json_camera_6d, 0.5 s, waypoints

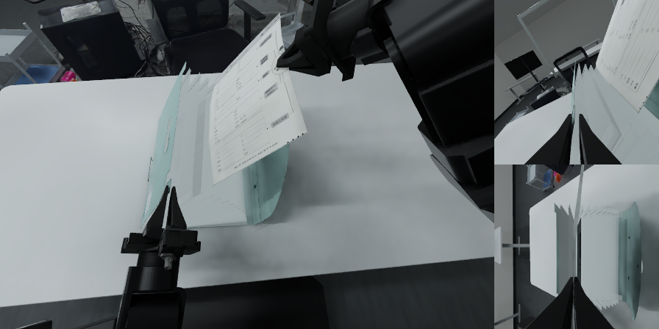R 58 -162 344, -64 1 76, 73 31 61, 1. L -128 48 360, -2 -89 46, 89 20 42, 7. Base. Camera 547, 0 -50 -86
{"right": {"position": [0.058, -0.162, 0.344], "rotation": [0.233, -0.951, 0.203, 0.728, 0.309, 0.612], "gripper": 0.001}, "left": {"position": [-0.128, 0.048, 0.360], "rotation": [0.465, -0.415, -0.782, 0.885, 0.196, 0.422], "gripper": 0.007}, "base": [0.000, 0.000, 0.000]}

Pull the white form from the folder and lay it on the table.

{"right": {"position": [0.132, -0.162, 0.335], "rotation": [0.233, -0.951, 0.203, 0.728, 0.309, 0.612], "gripper": 0.000}, "left": {"position": [-0.127, 0.048, 0.361], "rotation": [0.469, -0.410, -0.782, 0.883, 0.193, 0.428], "gripper": 0.003}, "base": [0.000, 0.000, 0.001]}
